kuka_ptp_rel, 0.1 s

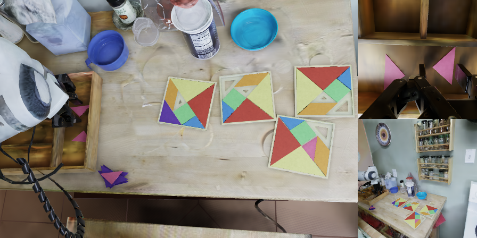R joints 56 17 -20 -135 11 151 110, 416 286 30, -1 -2 -100, 99 10 -1, 46. Camera 144 -205 856, 28 24 -93, 7 -97 -23

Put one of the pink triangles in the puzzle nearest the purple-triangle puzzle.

PTP_REL {A1 -0.15, A2 -0.06, A3 0.16, A4 -0.02, A5 -0.06, A6 0.05, A7 0.02}
GRIP(46.0)
